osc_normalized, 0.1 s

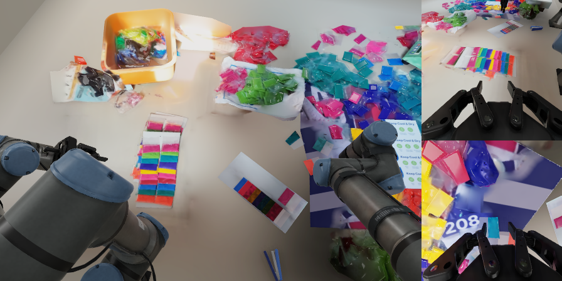R 538 -316 33, 0 2 -100, -60 80 1, 54. L 330 478 119, 26 -65 -72, -93 -37 0, 64. Camera 62 44 996, 46 11 -88, 23 -97 0

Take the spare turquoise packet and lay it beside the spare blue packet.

[-0.001, 0.012, 0.015, 0.001, 0.000, 0.006, -0.23, 0.000, 0.000, 0.000, 0.000, 0.000, 0.000, -0.48]
